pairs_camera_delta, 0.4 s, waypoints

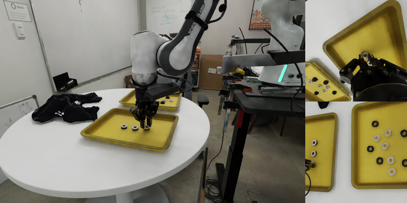R -26 93 638, 2 93 36, -72 26 -64, 23. Camera 342, -1 -93 -36

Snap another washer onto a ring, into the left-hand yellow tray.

position x=-1 y=+14 z=+0 rotation rx=+0.0 ry=+0.3 rz=+0.9 grip=-23
